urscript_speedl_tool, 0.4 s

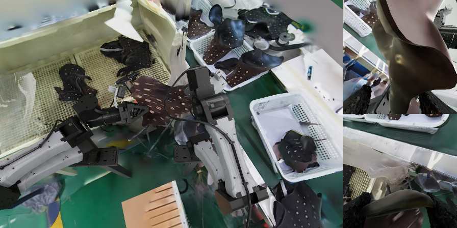R 106 587 365, 10 74 67, 69 43 -58, 67. L -101 593 297, 93 16 32, 32 -76 -56, 56. Camera 880, 0 91 42, 100 0 0

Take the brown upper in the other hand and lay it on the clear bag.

speedl(in_tool([0.000, 0.000, 0.000, 0.00, 0.00, 0.00]), a=5) # right
rq_move(181) # right
speedl(in_tool([0.000, 0.000, 0.000, 0.00, -0.01, 0.00]), a=5) # left
rq_move(102) # left
